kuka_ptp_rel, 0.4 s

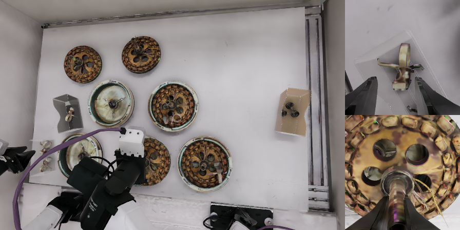R joints 61 102 91 -66 17 63, 191 6 144, 35 1 -94, -6 -100 -3, 14. L joints 57 76 52 -48 40 75, 211 477 107, 67 -16 -73, -36 -93 -12, 34. Camera 292 -197 698, 9 19 -98, 2 -98 -19

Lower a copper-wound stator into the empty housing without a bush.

R: PTP_REL {A1 3.49, A2 4.06, A3 0.78, A4 0.81, A5 -0.09, A6 1.19}
R: GRIP(0.0)
L: GRIP(32.9)
